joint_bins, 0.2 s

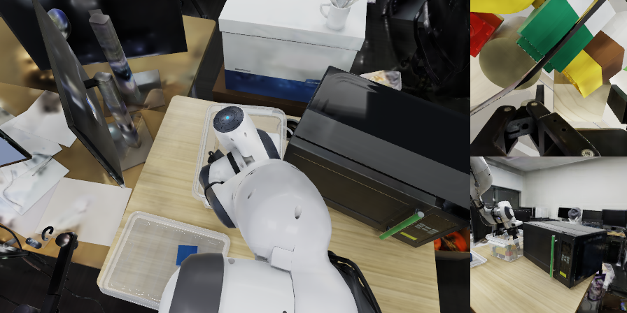R joints -12 36 21 -107 -46 144 77, 665 54 47, 19 -22 -96, 59 81 -7, 67. Camera 244 18 889, 46 13 -88, 27 -96 0

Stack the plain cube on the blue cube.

128 128 128 128 128 128 128 197
